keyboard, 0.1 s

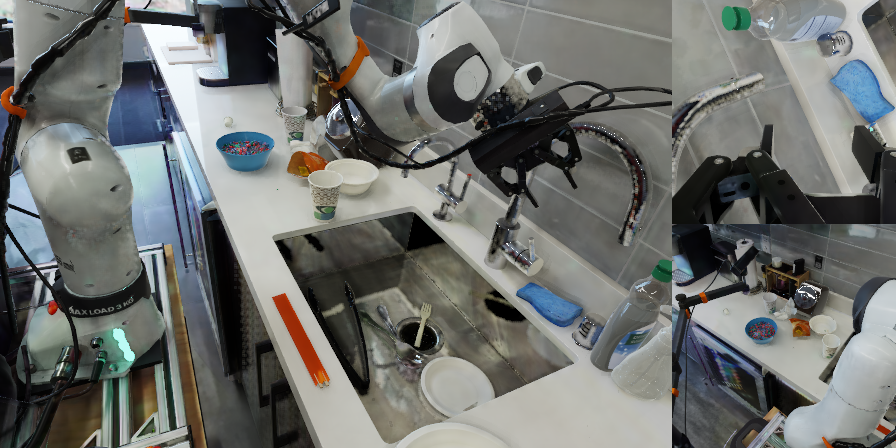R 380 345 622, 68 73 -12, -71 69 14, 60. Camera 798, 3 57 82, 100 -6 0

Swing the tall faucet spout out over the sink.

> d2 r10 w1 q2 x1
